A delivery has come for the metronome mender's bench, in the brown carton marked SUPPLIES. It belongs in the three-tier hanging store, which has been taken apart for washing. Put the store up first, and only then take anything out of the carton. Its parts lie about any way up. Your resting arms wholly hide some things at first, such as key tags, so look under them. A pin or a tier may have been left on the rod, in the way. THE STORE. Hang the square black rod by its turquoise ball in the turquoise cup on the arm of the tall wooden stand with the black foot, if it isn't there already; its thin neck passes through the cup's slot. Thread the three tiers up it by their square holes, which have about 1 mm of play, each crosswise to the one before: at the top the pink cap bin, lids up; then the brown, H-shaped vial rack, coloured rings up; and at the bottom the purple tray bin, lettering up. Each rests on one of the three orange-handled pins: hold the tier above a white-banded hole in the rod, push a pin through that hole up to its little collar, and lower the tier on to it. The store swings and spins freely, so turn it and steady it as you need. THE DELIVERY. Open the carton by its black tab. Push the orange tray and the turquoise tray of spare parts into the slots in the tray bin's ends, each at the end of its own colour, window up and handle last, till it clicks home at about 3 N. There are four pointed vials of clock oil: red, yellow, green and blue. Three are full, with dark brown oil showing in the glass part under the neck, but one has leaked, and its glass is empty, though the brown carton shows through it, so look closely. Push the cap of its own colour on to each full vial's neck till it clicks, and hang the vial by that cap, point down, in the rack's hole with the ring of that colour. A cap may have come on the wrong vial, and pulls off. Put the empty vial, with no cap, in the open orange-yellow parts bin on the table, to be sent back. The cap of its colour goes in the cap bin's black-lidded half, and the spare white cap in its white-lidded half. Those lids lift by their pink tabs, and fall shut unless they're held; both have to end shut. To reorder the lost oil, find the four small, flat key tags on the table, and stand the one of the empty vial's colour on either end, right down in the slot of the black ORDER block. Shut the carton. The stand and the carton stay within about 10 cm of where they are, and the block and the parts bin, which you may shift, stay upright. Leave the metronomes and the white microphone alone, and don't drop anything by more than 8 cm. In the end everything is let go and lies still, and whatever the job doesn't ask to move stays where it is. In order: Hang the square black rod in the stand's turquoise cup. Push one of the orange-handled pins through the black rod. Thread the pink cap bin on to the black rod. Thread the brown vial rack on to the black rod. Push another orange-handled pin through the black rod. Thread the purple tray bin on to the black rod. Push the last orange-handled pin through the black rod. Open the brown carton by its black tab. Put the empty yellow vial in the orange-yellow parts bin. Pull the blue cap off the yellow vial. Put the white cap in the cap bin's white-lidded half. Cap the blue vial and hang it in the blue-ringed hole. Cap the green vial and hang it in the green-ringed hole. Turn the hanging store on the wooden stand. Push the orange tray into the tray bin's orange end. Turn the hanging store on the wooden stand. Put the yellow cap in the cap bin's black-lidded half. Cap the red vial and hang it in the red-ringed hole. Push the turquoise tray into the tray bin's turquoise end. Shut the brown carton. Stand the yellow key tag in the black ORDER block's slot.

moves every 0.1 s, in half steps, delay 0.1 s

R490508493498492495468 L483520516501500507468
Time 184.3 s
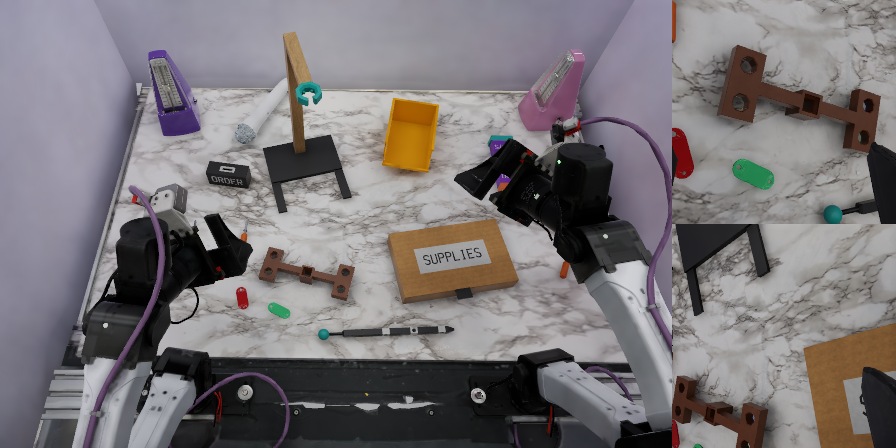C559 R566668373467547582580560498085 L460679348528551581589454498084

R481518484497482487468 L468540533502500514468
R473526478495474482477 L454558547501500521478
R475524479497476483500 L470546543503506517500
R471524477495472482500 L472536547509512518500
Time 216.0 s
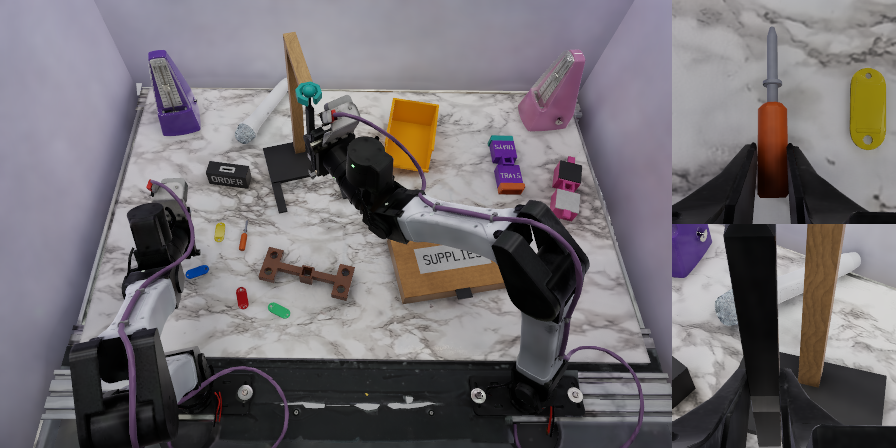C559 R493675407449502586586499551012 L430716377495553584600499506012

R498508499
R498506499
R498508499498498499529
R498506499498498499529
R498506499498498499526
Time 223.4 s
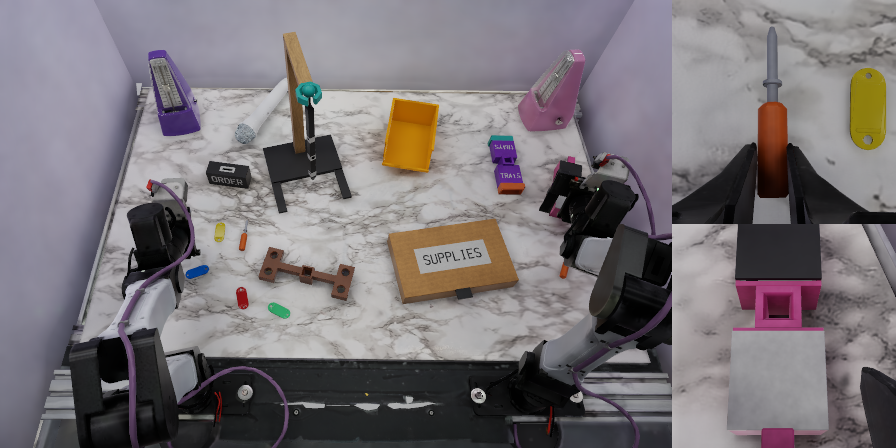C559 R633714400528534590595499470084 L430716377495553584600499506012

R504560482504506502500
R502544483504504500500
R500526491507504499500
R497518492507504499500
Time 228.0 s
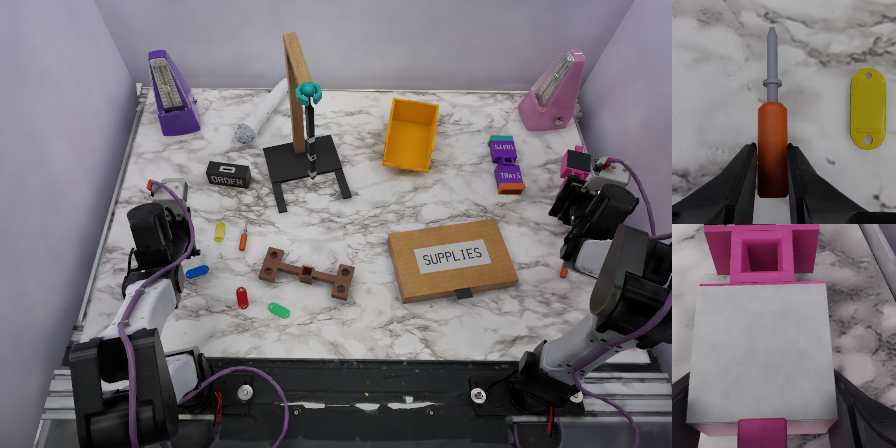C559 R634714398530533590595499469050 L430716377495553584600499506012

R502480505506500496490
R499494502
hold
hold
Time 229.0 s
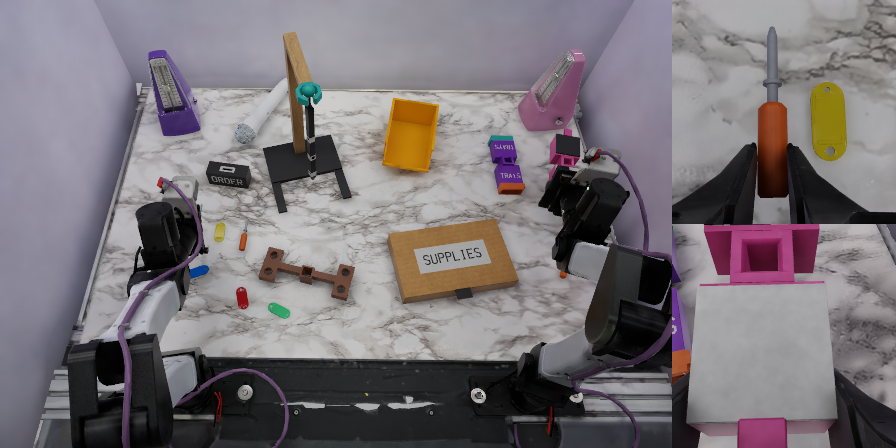C559 R624705400524527593597499476050 L436714379502549587600499498012

R415524469487490504490 L582464523526532488490
R404520468488486505490 L586452529528532489490
R408520470489488504490 L586444534529532490490
R414526466489490504490 L582440537529532490490
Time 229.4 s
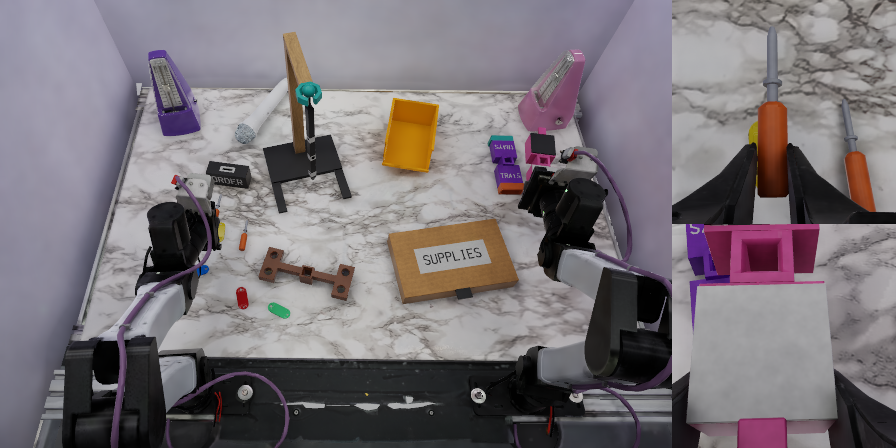C559 R610702398516526595599499484050 L446710382515540591599498485012

R414534466487490503490 L580436537530530488490
R416538467486490502490 L581428540532530489490
R418536468486490502490 L584420542535532488490
R418536468488490501490 L583416544537532489490
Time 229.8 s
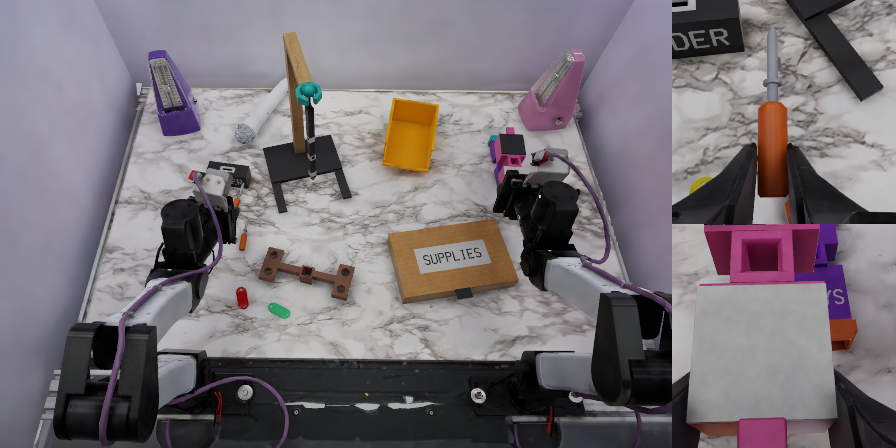C559 R595701396506526596600499494050 L456705386528530591596497472012

R419536466488490501490 L581414543538532490490
R421538465489492499490 L583416539537532489490
R424530473491492500490 L560430528529522492490
R425522480496492500490 L535442520521514493490
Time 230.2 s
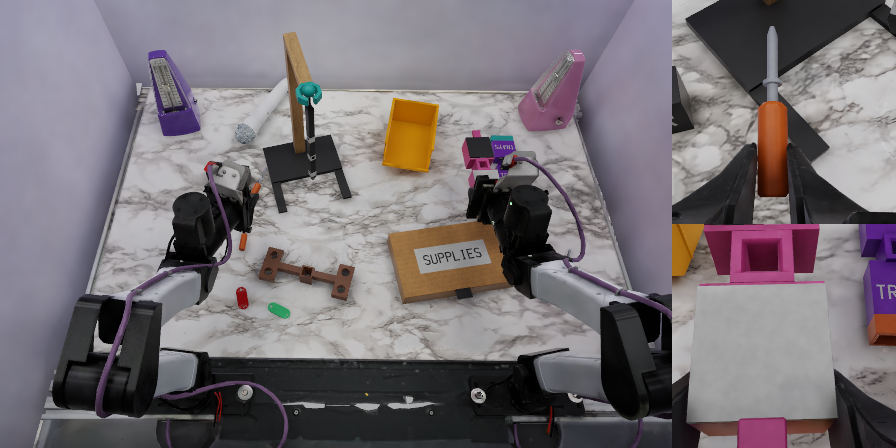C559 R580701393497527596600499503050 L466699390540518590591498459012

R426514488497494501490 L514456512513506496490
R445512493497496501490 L509466509511504496490
R440512495497496501490 L509468509509504496490
R434508498499496502490 L509468509509504496490
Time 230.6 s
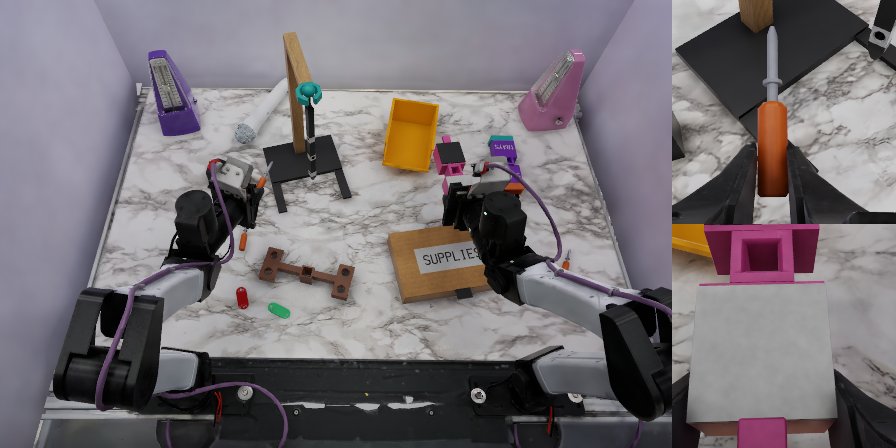C559 R567701390489527596599499511050 L468697391542515589590499457012

R419504497501492503490 L509468509509504496490
R436506499501494503490 L509468509509504496490
R440506504501494503490 L509470509508504497490
R437506506502494501490 L508472506508502497490
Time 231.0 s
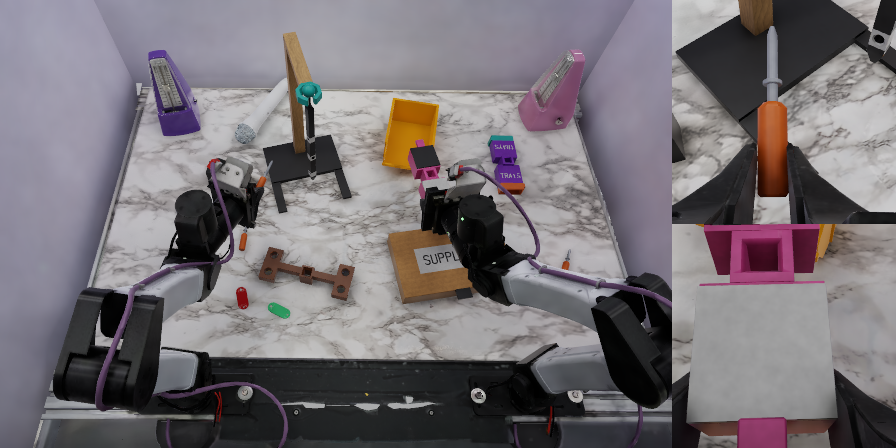C559 R556702389483528594598500518050 L468696392542514589590499457012

R420508507502492501490 L507480504505502498490
R405514506502484501490 L504490500
R410520511502484501490 L505494498
R411522516502482501490 L504494500
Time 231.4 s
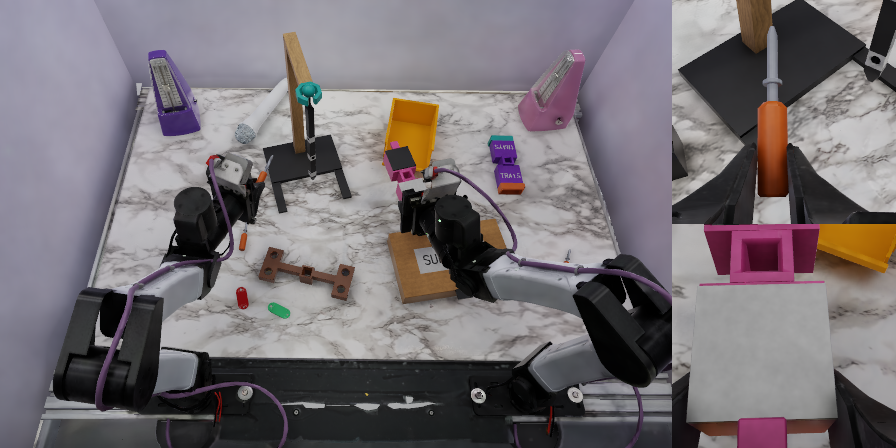C559 R543703389475528593597499526050 L469694392543511590590499457012

R437516514502486501490 L503496499
R435518519504484502490
R429522525504482502490
R417530532504478500490
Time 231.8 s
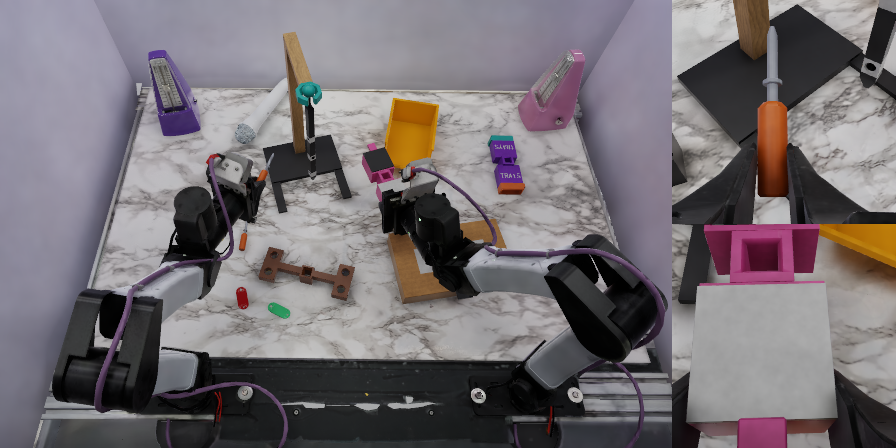C559 R534706391470528591595500532050 L469693392543510590590500456012

R413542540503476499490 L501504498
R420544545503476499490 L501504498
R426542550504476500490 L501504498
R420538536504476500490 L498506499
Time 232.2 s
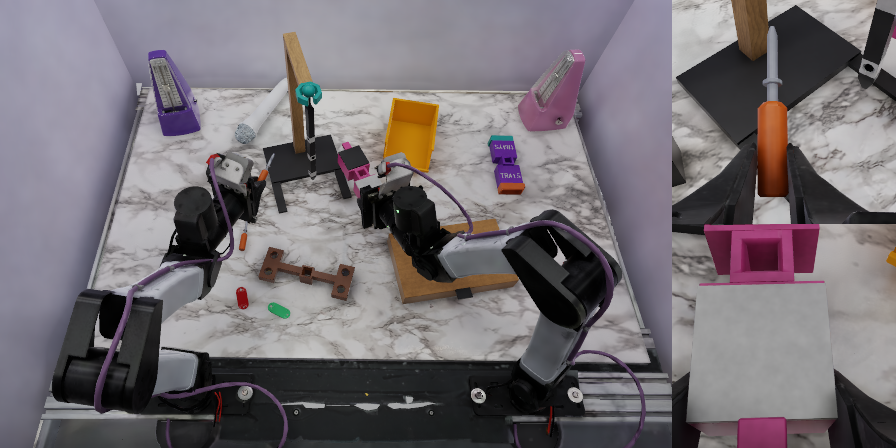C559 R523712398462528588592500540050 L469692392544510589590500456012

R418536517504478500490 L498506499
R424530505504480500490 L498506499
R431526490504488500490 L498506499
R438524480502492501490 L498506499
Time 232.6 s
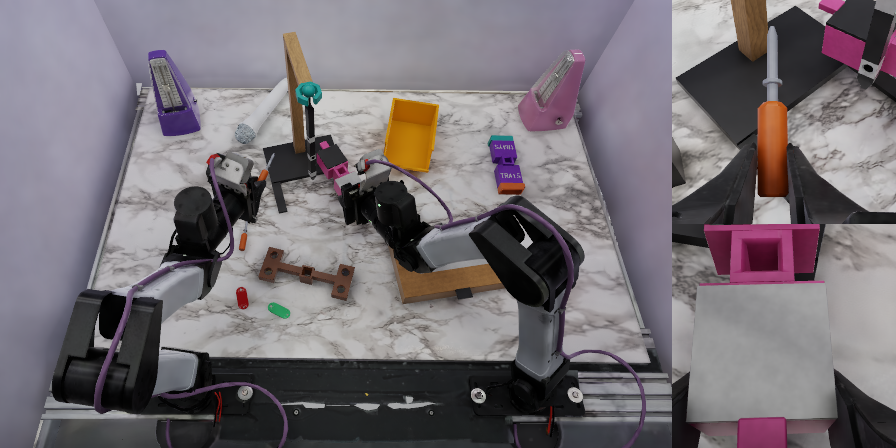C559 R513717402455527585588500547050 L469692392544510589590500456012

R450522480500498500490 L498506499
R468520488 L498506499
R479516494 L498506499
R485518495 L498506499
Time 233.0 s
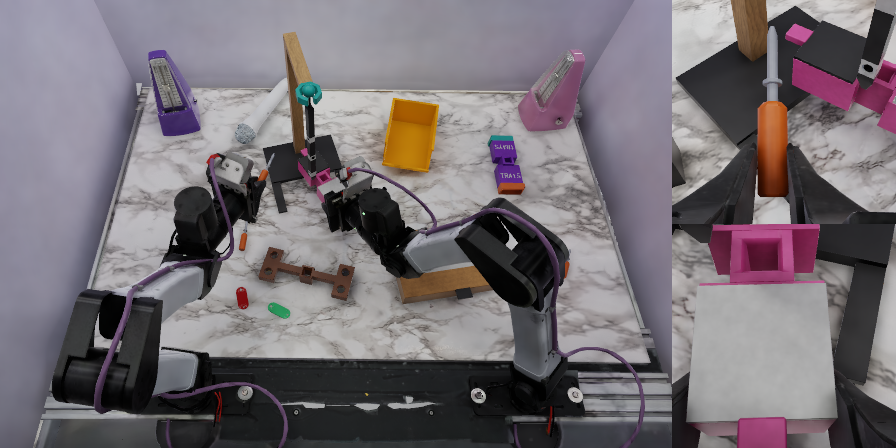C559 R505717398451526583586500551050 L469692392544510589590500456012

R483520494 L498506499
R480522490 L498506499
R480524490497502496490 L498504499
R483526489 L498504499
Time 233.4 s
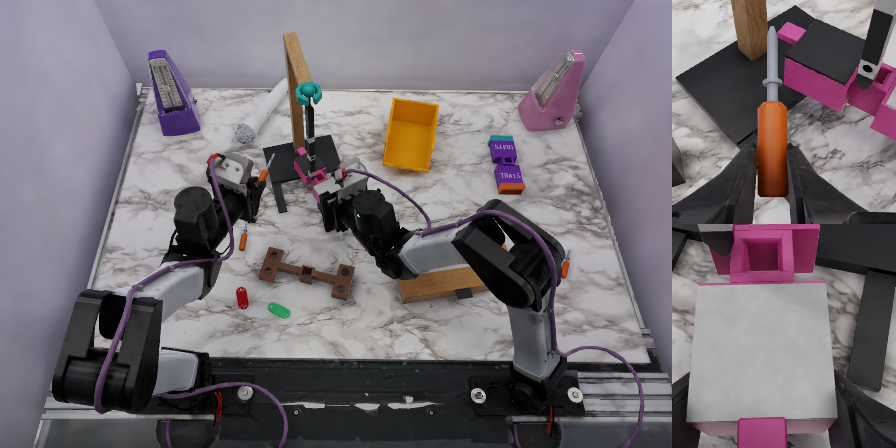C559 R502716398451525584586500550050 L469693392544510589590500456012

R487528491496502496490 L498504499
R493530492496502496490
R496532494496502496490
R500534496495502493490
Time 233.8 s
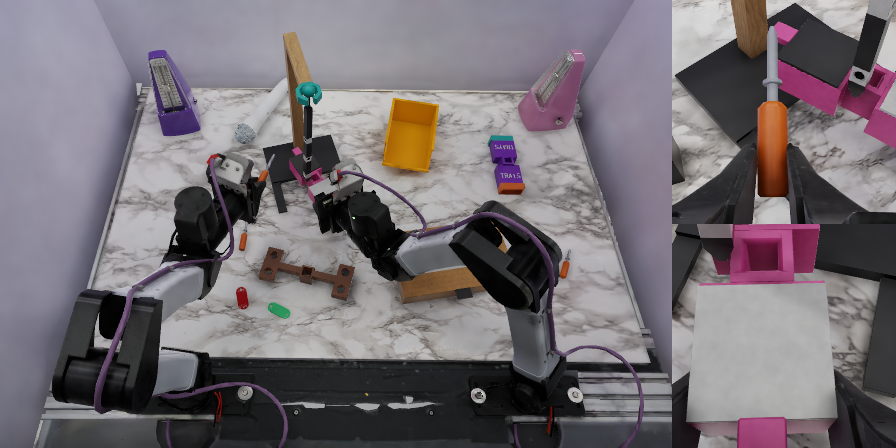C559 R500715397451524584586500551050 L469693392544511589590499456012

R500534496494502495490
R498532495494502495490
R498532495494502495490
R500530496496502496490
R500522496
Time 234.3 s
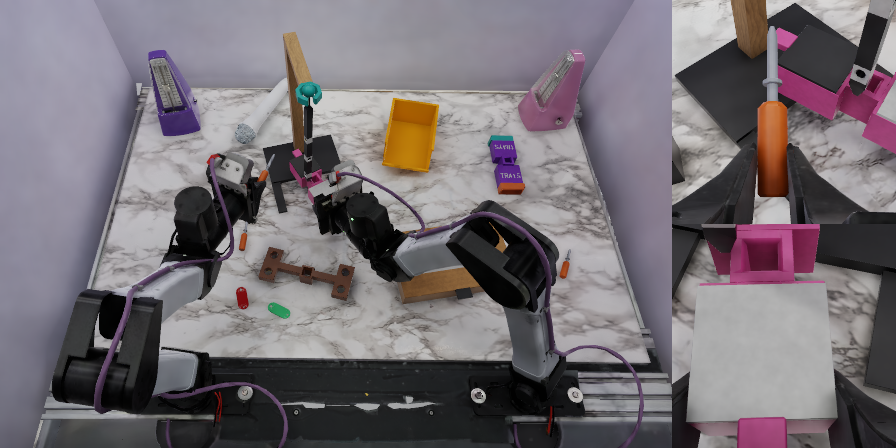C559 R500718397452526584587499550050 L469693392544511589590499456012

R501510498
hold
hold
hold
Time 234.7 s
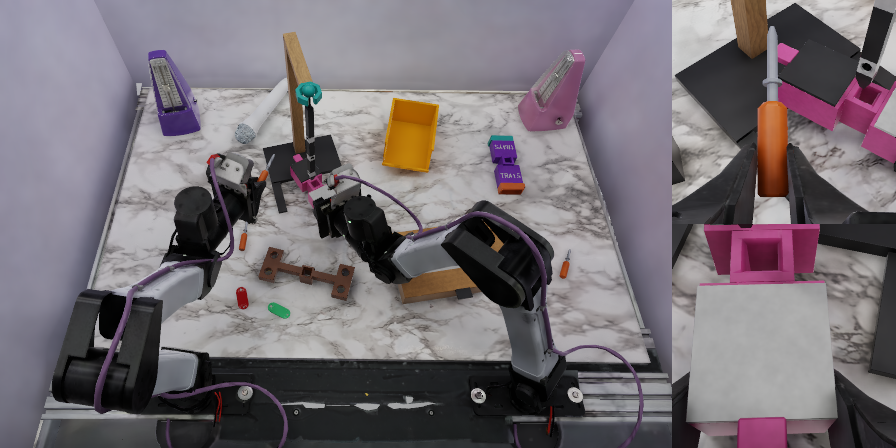C559 R500720396453527584587499549050 L469693392544511589590499456012

hold
R494496499
R488494501
R486494502
R488496501
R496502500
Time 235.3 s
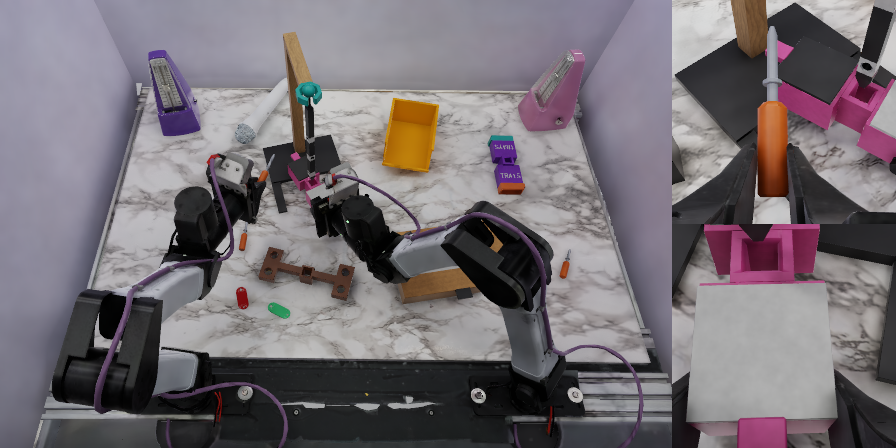C559 R499719396452526584587499550050 L469693392544511589590499456012

R502508501
R502508501
R502508501
R502506501
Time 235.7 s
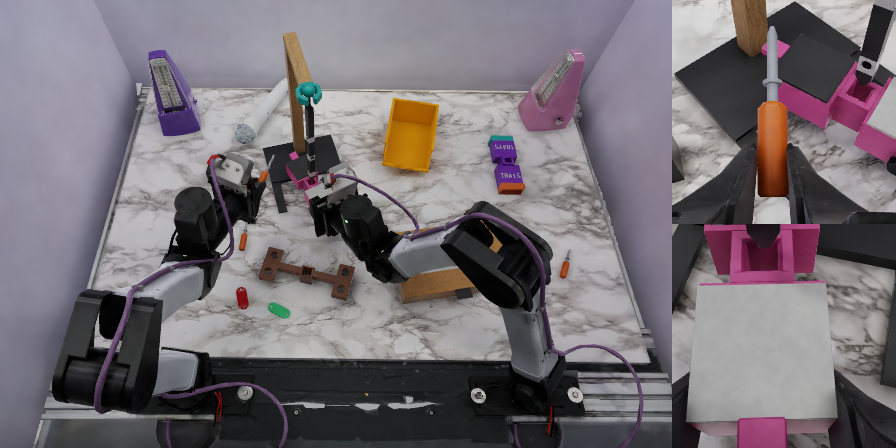C559 R498719396452526584587499550050 L469693392544511589590499456012

hold
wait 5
R502492501
R500488500
R499482502
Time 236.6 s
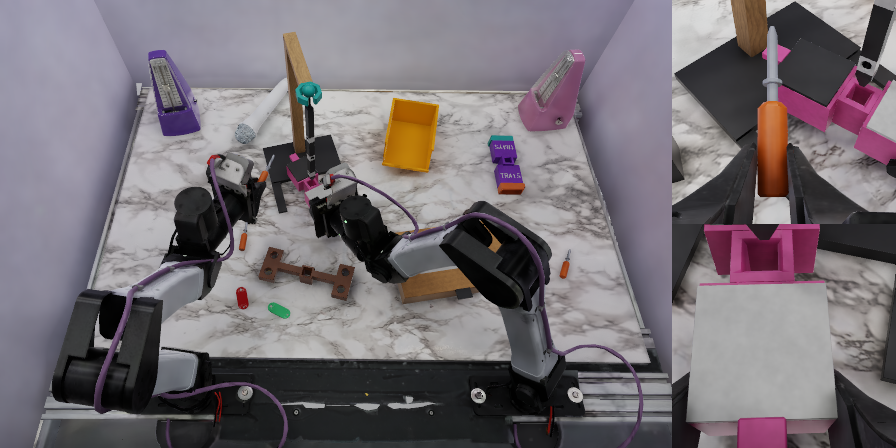C559 R498719396453527584587499550050 L469693392544511589590499456012

R499474502
R499468502503500504490
R499466502
R502458501504500504490
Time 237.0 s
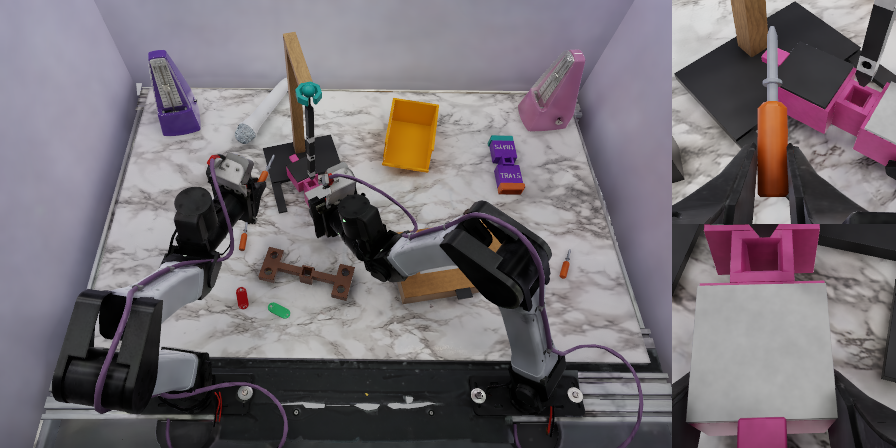C559 R498720396453529583587498550050 L469693392544511589590499456012

R499452502504500504490
R499446502506500505490
R499438502505500507490
R498430504507500508490
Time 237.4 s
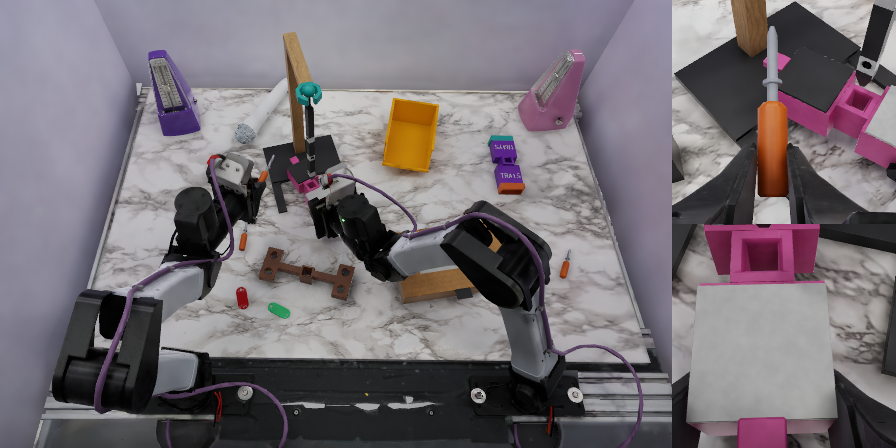C559 R499721396453531583587498550050 L469693392544511589590499456012

R498430504507500508490
R498430504507500508490
R499434502507500508490
R502438501505500507490
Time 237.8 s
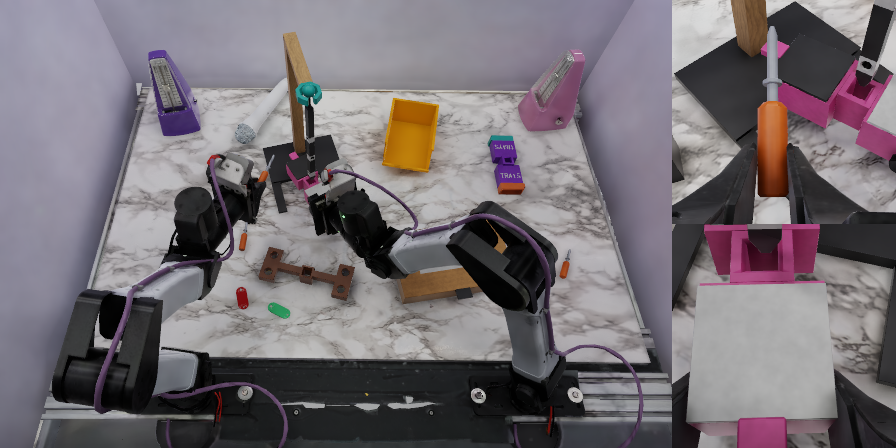C559 R498717396453530583587498550050 L469693392544511589590499456012

R500436500505500507490
R499434502505500507490
R499434502507500508490
R499434502507500508490
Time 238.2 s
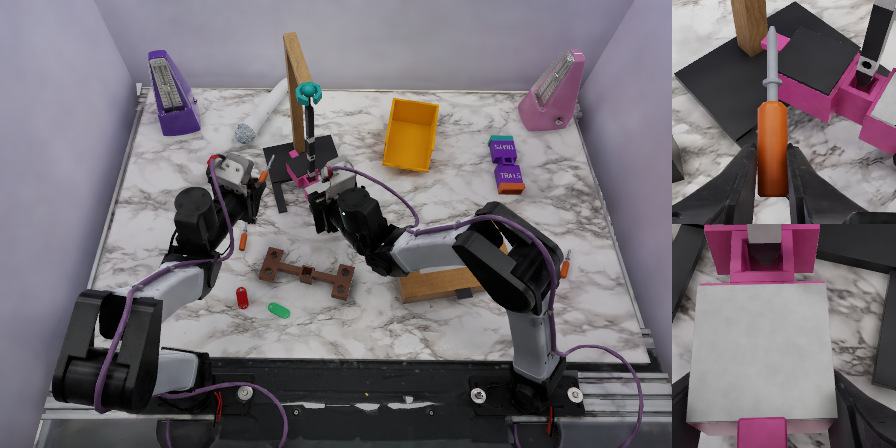C559 R498715396453530583587498550050 L469693392544511589590499456012

R500434500507500508490
R502436501505500507490
R500434500505500507490
R500432500505500507490
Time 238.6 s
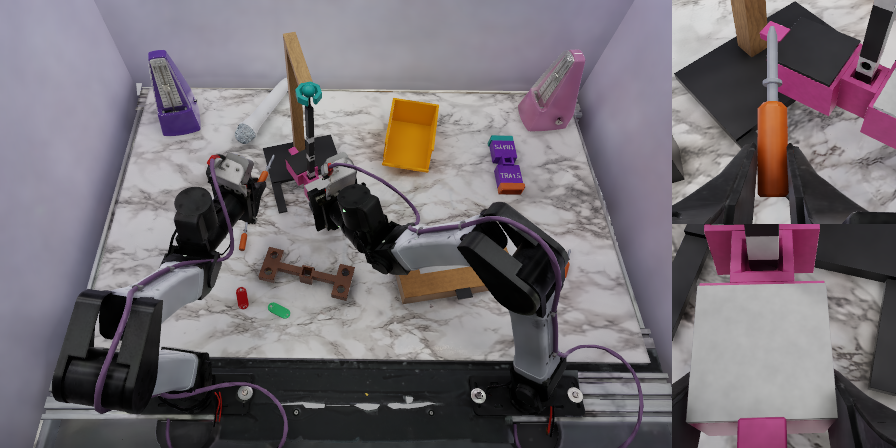C559 R498712396453530583587498550050 L469693392544511589590499456012

R500434500507500508490
R502436501507500508490
R502436501505500507490
R502438501505500507490
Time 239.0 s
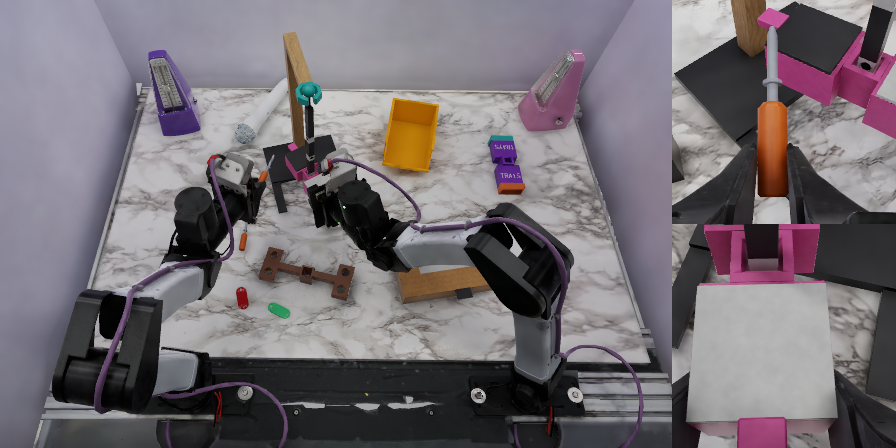C559 R498710396453530583587498550050 L469693392544511589590499456012

R500434500505500507490
R503432499507500508490
R503434499505500507490
R503434499507500508490
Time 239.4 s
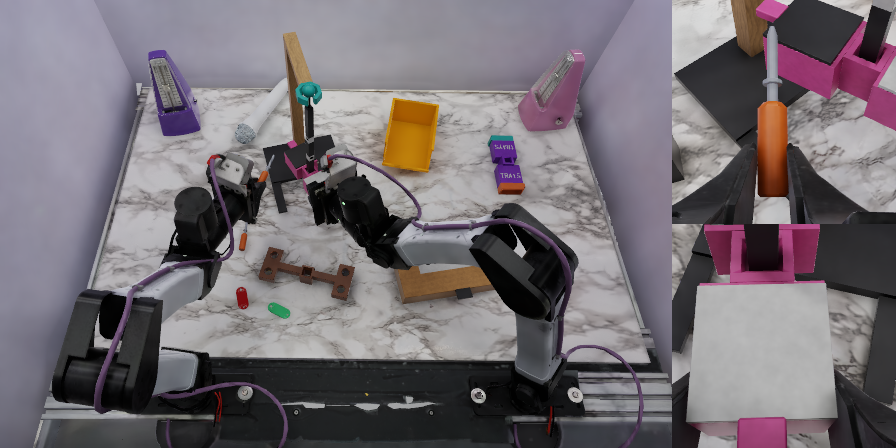C559 R498707396453530583587498550050 L469693392544511589590499456012

R501434498505500507490
R503436499505500507490
R503436499505500507490
R503434499507500508490
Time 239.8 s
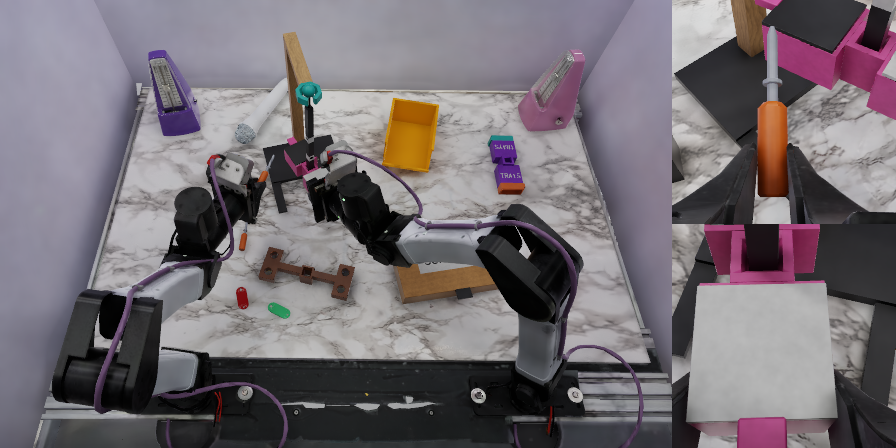C559 R498704396453530583587498550050 L469693392544511589590499456012

R503436499507500508490
R503440499506500505490
R503446499504500504490
R503450499
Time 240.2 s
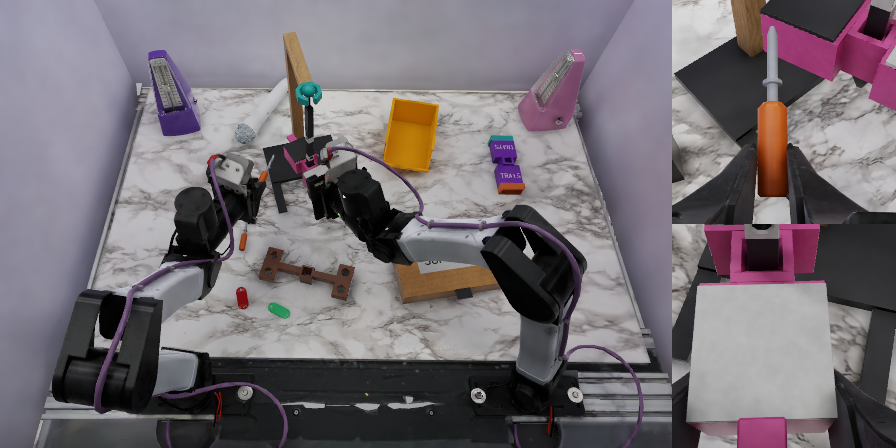C559 R498702396453530583587498550050 L469693392544511589590499456012

R504452497504500504490
R504452497506500505490
R503454499506500505490
R500466500504500504490
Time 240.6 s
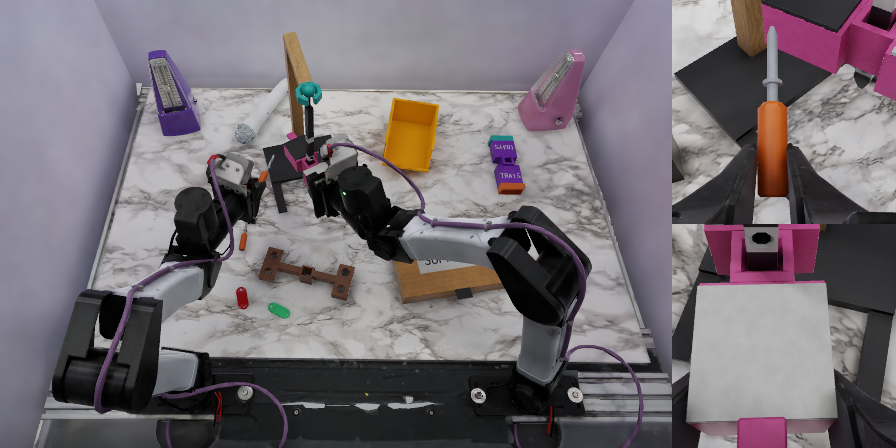C559 R498699396453530583587498550050 L469693392544511589590499456012

R499488502
R500506500
R501514498
R501514498
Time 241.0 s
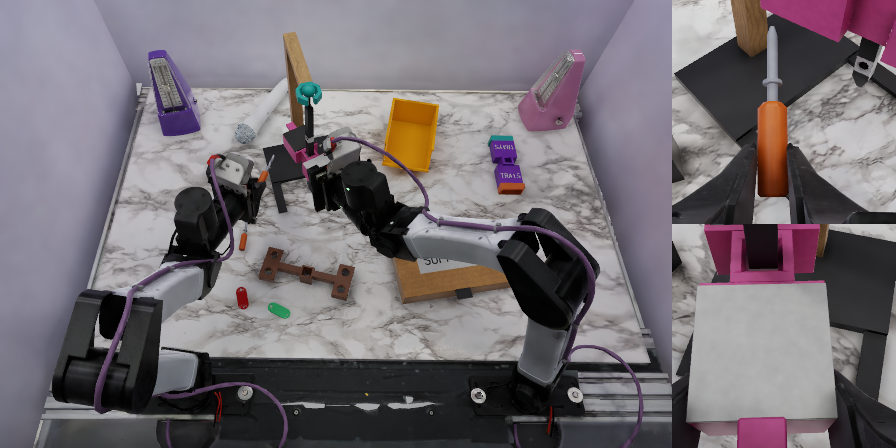C559 R498694396452527584587499549050 L469693392544511589590499456012

R500512500
R500512500
R500512500
R500510500
R500510500
R500510500
R500510500
R500510500
R500510500
R498510499
R498508499
R500508500
R500508500
